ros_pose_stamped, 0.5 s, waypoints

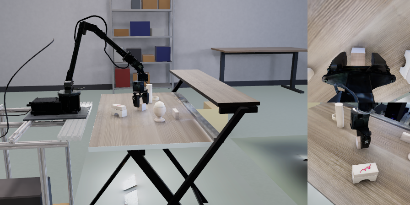R 309 21 35, 2 1 -100, -69 -72 -2, 55. Camera 189 -1316 362, 13 96 -24, 99 -13 0
pose: {position: {x: 0.3086, y: 0.0210, z: 0.0349}, orientation: {x: -0.929, y: 0.371, z: -0.008, w: 0.008}}
gripper: {position: 0.0549}

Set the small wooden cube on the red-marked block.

pose: {position: {x: 0.3077, y: 0.0210, z: 0.0249}, orientation: {x: -0.930, y: 0.368, z: -0.005, w: 0.007}}
gripper: {position: 0.0133}
